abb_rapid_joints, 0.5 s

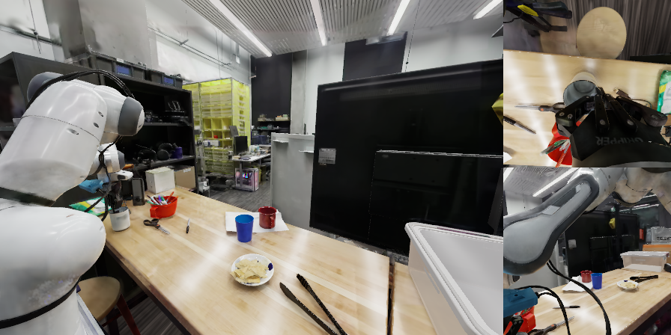R joints 30 34 32 -103 -24 130 73, 337 557 73, 0 0 -100, 0 100 0, 4. Camera -20 -447 481, 82 52 -22, 54 -84 0
MoveAbsJ [30.0,33.7,32.1,-103.0,-24.3,130.0,73.1], vmax, fine, tool0;
g_MoveTo 4.5;

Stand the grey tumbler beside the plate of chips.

MoveAbsJ [29.5,31.9,32.9,-102.5,-22.8,127.7,72.1], vmax, fine, tool0;
g_MoveTo 0.4;
